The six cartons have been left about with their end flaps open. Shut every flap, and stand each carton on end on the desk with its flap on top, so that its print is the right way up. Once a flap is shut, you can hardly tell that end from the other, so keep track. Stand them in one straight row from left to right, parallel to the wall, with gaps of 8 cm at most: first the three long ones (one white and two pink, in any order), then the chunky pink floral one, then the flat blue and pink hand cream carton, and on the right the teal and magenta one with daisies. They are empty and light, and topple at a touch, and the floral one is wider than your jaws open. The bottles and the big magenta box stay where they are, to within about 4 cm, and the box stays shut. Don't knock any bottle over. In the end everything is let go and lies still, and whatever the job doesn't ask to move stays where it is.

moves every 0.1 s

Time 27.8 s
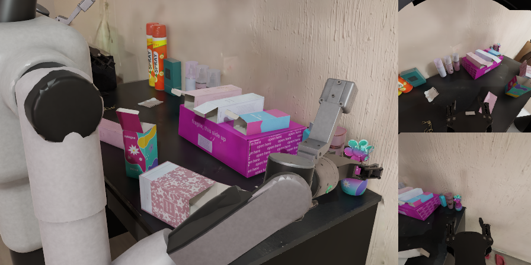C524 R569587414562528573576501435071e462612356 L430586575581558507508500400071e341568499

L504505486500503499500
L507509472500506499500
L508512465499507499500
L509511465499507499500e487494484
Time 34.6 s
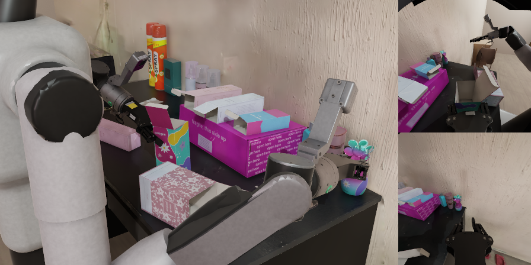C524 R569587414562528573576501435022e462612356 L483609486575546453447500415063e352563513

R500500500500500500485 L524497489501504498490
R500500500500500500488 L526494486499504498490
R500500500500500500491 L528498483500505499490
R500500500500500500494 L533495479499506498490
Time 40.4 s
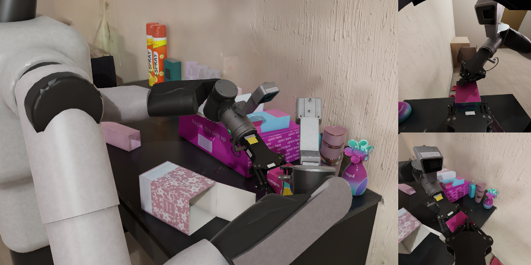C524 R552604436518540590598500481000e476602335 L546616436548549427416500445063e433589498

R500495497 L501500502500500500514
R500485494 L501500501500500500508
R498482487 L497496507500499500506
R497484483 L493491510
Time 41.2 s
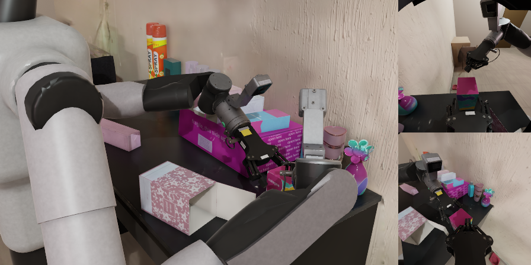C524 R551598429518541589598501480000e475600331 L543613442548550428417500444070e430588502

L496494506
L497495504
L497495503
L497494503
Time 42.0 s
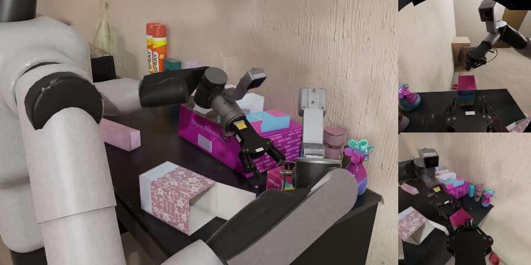C524 R551598429518541589598501480000e475600331 L540610445548550428417500444070e428587505

L500498499
L500498499
L500498499
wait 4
L498495506508502499500
L497490513516504497500
L501487511518505496500
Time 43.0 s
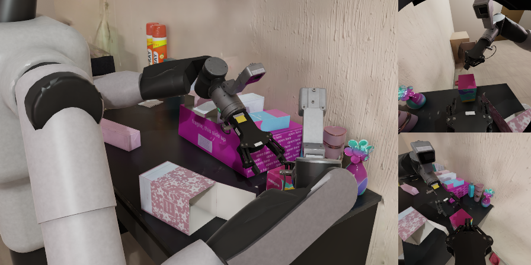C524 R551598429518541589598501480000e475600331 L540608448547558434415510448070e430583508

L504489507518506496500
L508491503517508496500
L511491502517510496500
L511495502516511497500
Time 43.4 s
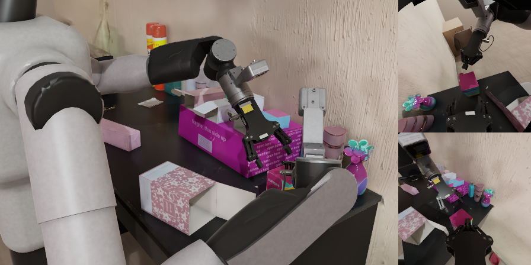C524 R551598429518541589598501480000e475600331 L543605450543571444411526463070e436573510

L510496502515512497500
L505497506514512497500
L500497510514513497500
L493498519514513498500e503470510
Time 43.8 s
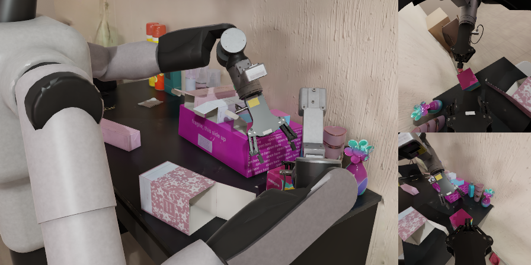C524 R551598429518541589598501480000e475600331 L543603453536579451407535487070e442564510

L488498525514513498500e498469514
L484499534514513498500
L482499534513513499500
L489499521508507499500
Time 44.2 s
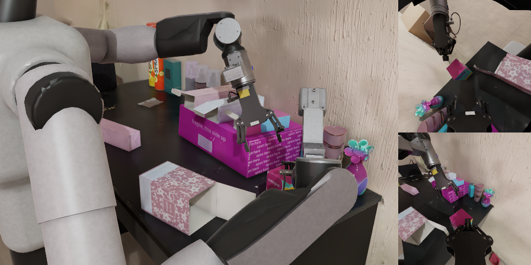C524 R551598429518541589598501480000e475600331 L537603464530586460408537510070e440555515

L489498521508507499500e492477511
L483499526510512499500e489472513
L488498526509508499500
L486498524508507499500
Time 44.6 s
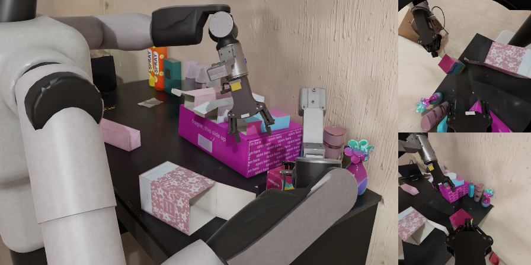C524 R551598429518541589598501480000e475600331 L532602473527590466411536526070e436547519

L481498527510511500500
L486497524508508500500e490477508
L487494522508507499500e490473507
L482491529511510500500
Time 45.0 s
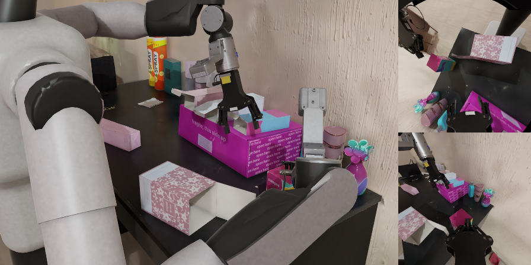C524 R551598429518541589598501480000e475600331 L525600482523594474416532543070e432539522

L484491527509508500500
L484485529510509500500
L479478536513512500500e484472505
L487480540513510500500e488471502
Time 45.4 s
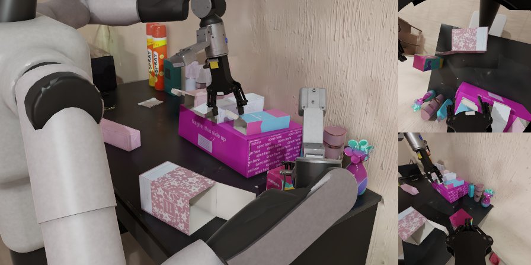C524 R551598429518541589598501480000e475600331 L518593495519597486424524560070e427532524

L495488540512508500500
L497495537510507501500
L500499536509507501500
L503501538509506501500
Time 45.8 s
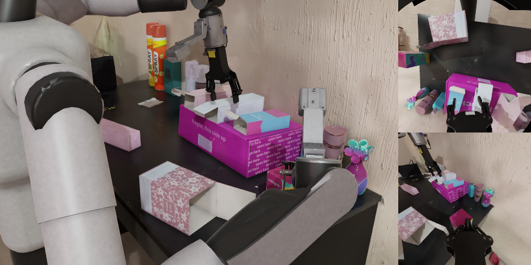C524 R551598429518541589598501480000e475600331 L517591510518598498431514571070e426527524

L504503534508505502500e506487494
L503502523506503501500e505483493
L503500521506503501500
L502502521505503501500
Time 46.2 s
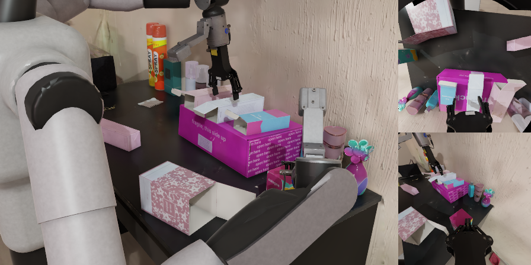C524 R551598429518541589598501480000e475600331 L519592520516598506435506576070e429523522

L503503518504502501500
L502503514503502501500e505489494
L502503510e504485493
L500500512503501501500
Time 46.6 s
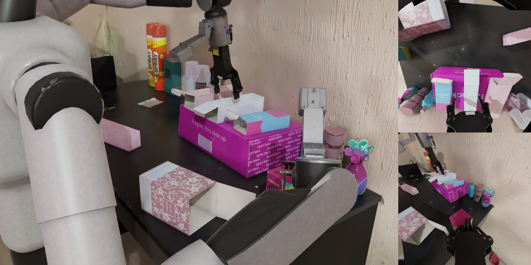C524 R551598429518541589598501480000e475600331 L520593526516598509437503578070e430520520

L500501510503501500500
L501502507
L500502506501501501500e504489494
L500502507501501501500e505487492
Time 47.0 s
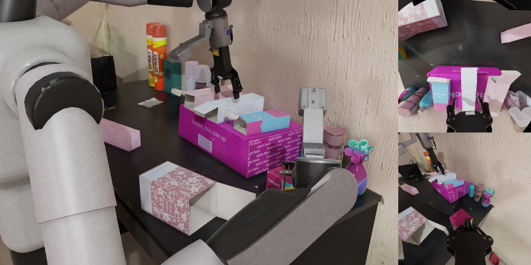C524 R551598429518541589598501480000e475600331 L520593528516598510439502579070e431518519

L500499509503501501500
L500500506
hold
hold
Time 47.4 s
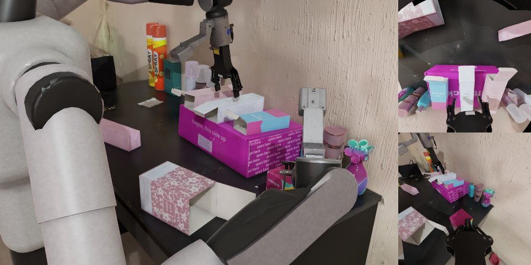C524 R551598429518541589598501480000e475600331 L520593530515598512439500579070e432517518

hold
L501509501
L502517502500500499500
L502521502
L501518501
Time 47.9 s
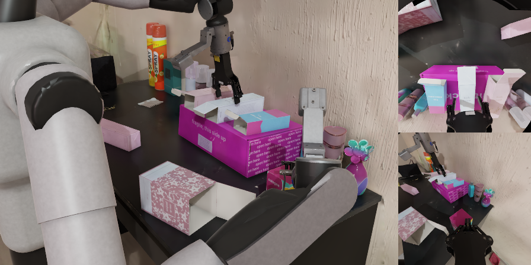C524 R551598429518541589598501480000e475600331 L521599531516598512439500580070e433519518

L502514501
L502511501
L502509500
L502508500
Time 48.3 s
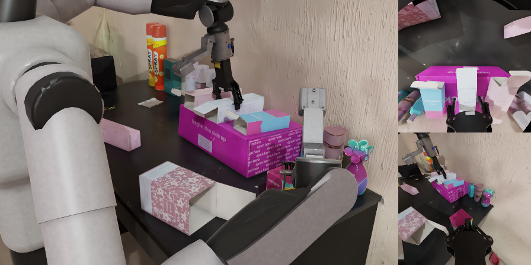C524 R551598429518541589598501480000e475600331 L521603531516598512439500580070e434521518

L502507500
L501506500
L501506500
L502506500
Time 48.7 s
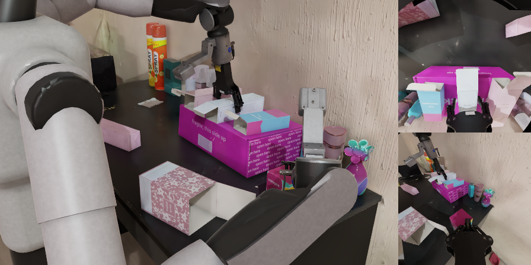C524 R551598429518541589598501480000e475600331 L522605532516598512439500580070e434523518

L501504500500500500473
L501501500500500500473
L501500500500500500482
L501500500500500500493
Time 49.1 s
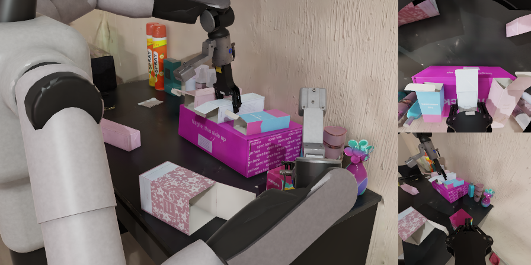C524 R551598429518541589598501480000e475600331 L522606532516598512439500579050e434523518

L500500499500500500494
L500500499500500500494
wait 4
L495487495497499499490
L490473491493498498490
L492471494494499498490
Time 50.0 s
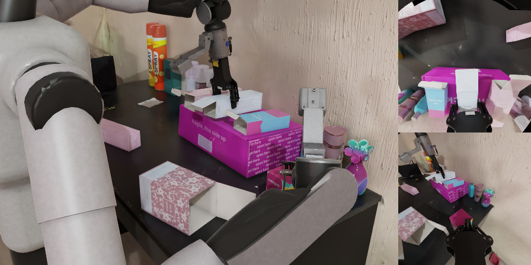C524 R551598429518541589598501480000e475600331 L520600529517598506438506578049e430520520

L486479489491498497490
L479484479486497496490
L482488487490497497490
L483488486490498497490
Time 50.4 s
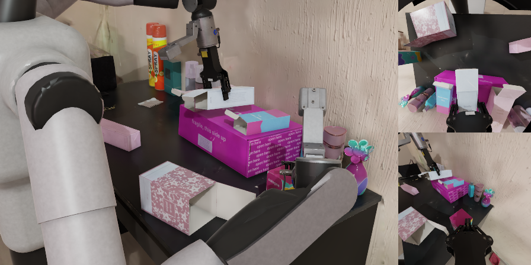C524 R551598429518541589598501480000e475600331 L513594522521597491436520574049e421518524

L479486479486498497490
L483488486489497497490
L483488486489497497490
L479486479486497496490
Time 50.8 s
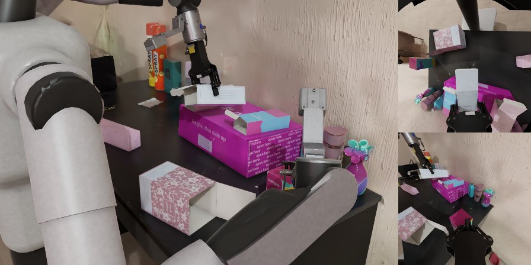C524 R551598429518541589598501480000e475600331 L505589514526593474434536566049e410518527

L483488486490498497490
L483488485489498497490
L479486479486497496490
L482489485489497497490
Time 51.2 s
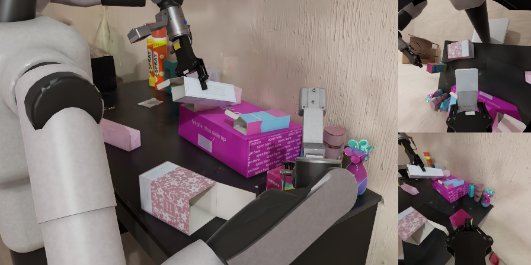C524 R551598429518541589598501480000e475600331 L498584507531586460434550556049e398520529

L482488485489497497490
L478485480486497497490
L482489486489497498490
L482489486488497498490e474515501
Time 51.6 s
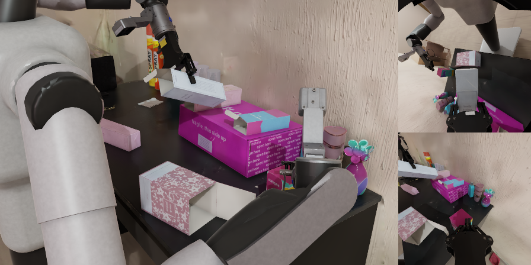C524 R551598429518541589598501480000e475600331 L490578500536577447434561544049e388524530

L478486481484496498490e468519499
Re500497496 L484492488489497499490
Re500497496 L495502498491494502490
R499502499 L501507502488490505490
